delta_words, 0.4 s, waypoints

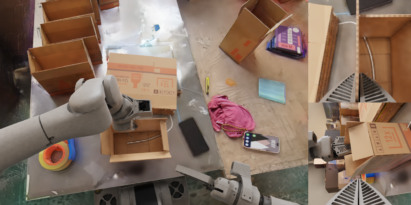R 152 705 54, -88 23 41, 21 97 -10, 0. L -2 761 218, 24 97 5, 9 3 -100, 4. Camera 903, 9 92 38, 100 -9 0

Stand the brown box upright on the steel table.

R left 38 down 9 away 12 tipaway 0 L left 2 up 1 away 3 tipaway 0 close 2
